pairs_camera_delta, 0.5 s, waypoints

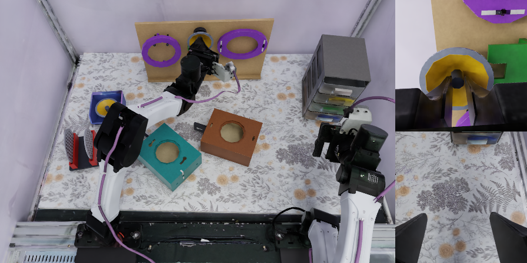R 389 35 860, 13 -44 89, 99 12 -8, 79. L 11 -296 990, 37 -81 46, 2 50 87, 16. Camera 972, -2 -50 -87

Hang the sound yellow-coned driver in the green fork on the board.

R: position x=+0 y=+0 z=+0 rotation rx=+0.0 ry=-0.1 rz=+0.0 grip=+1 | L: position x=-7 y=+9 z=+30 rotation rx=-0.5 ry=-0.2 rz=+0.7 grip=-16
